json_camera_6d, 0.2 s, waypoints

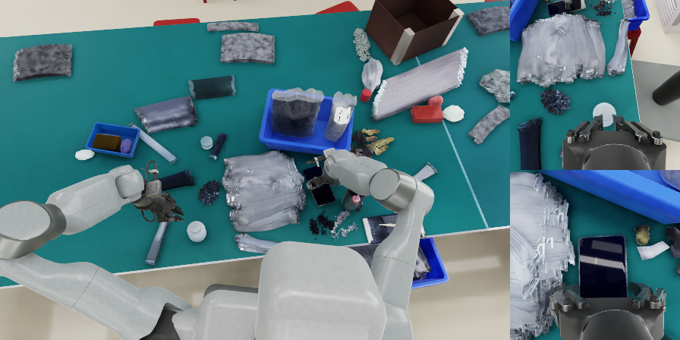R 257 62 1520, -8 27 96, 95 -28 16, 89. L -239 154 1245, 40 39 83, 8 89 -45, 20. Camera 1384, 2 -45 -89
{"right": {"position": [0.257, 0.062, 1.520], "rotation": [-0.316, -0.921, 0.230, 0.945, -0.284, 0.162], "gripper": 0.089}, "left": {"position": [-0.239, 0.154, 1.245], "rotation": [0.911, -0.245, -0.330, 0.075, 0.889, -0.452], "gripper": 0.020}}

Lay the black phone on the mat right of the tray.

{"right": {"position": [0.257, 0.062, 1.520], "rotation": [-0.316, -0.920, 0.231, 0.945, -0.284, 0.162], "gripper": 0.060}, "left": {"position": [-0.239, 0.154, 1.245], "rotation": [0.912, -0.246, -0.330, 0.076, 0.889, -0.452], "gripper": 0.020}}
